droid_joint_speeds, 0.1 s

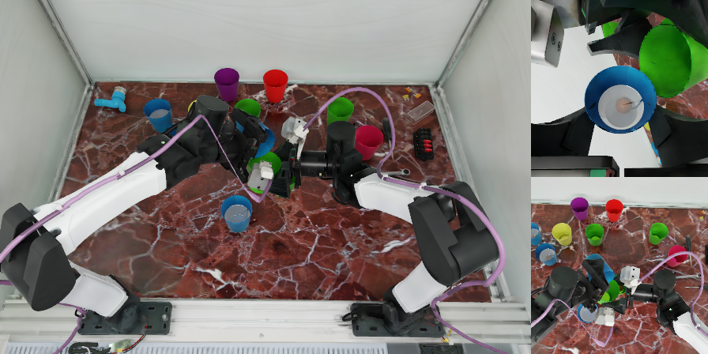R joints 27 91 44 32 -55 -4, 293 -4 176, 13 98 -15, -98 15 14, 69. L joints -39 83 69 -20 13 91, 343 24 252, 48 -68 -55, -43 36 -83, 70. Camera -170 -6 923, 52 0 -86, 1 -100 1

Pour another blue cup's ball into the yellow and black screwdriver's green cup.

[0.00, 0.00, 0.00, 0.00, 0.00, 0.00, 0.28, -0.20, -0.09, -0.17, 0.20, -0.40, 0.44, 0.27]
